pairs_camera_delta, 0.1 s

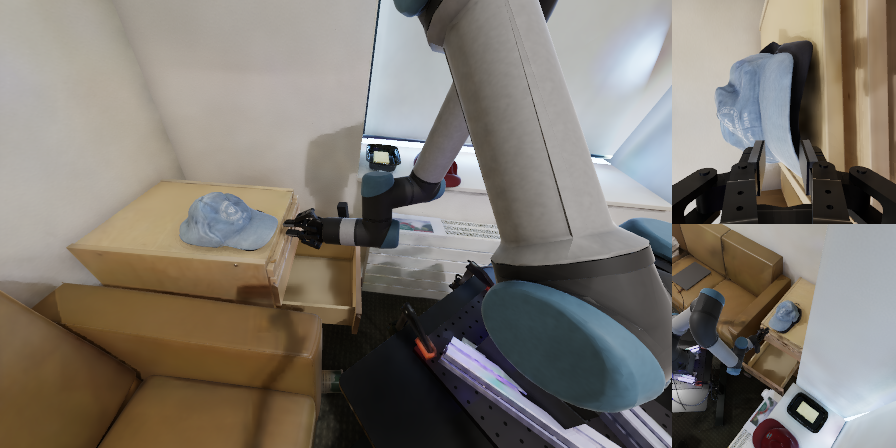R -130 12 676, -96 -5 28, 13 79 60, 26. Camera 500, 5 -77 -64

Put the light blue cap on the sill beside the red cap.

position x=-19 y=-1 z=+8 rotation rx=+0.0 ry=+0.1 rz=+0.0 grip=+1
